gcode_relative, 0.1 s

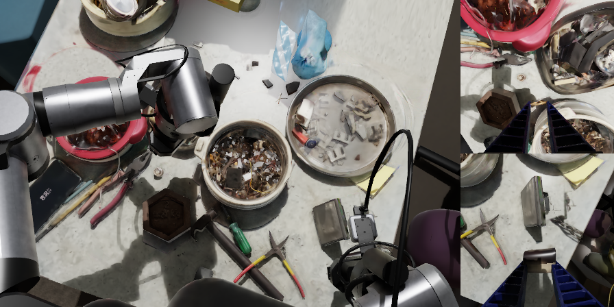R 275 -196 115, 28 14 -95, 45 -89 0, 33. L 383 212 115, -6 20 -98, 94 -33 -12, 25. Camera 141 4 1126, 25 9 -96, 34 -94 0

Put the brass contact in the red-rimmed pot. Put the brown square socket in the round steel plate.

T1 G91 G1 X14.6 Y1.4 Z-0.6 A-0.2 B-0.1 C0.1 S23.5
T2 G91 G1 X1.1 Y10.5 Z-0.4 A0.0 B0.0 C0.0 S15.4
